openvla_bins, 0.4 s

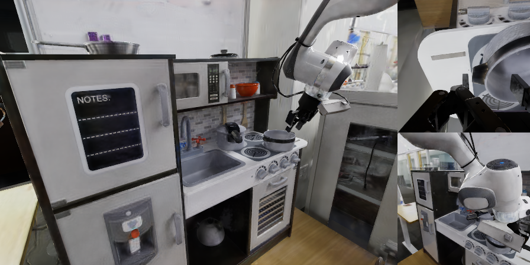R 401 -18 815, -15 74 66, -91 17 -39, 56. Camera 331, -4 -95 -31

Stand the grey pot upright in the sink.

128 134 131 128 128 128 163
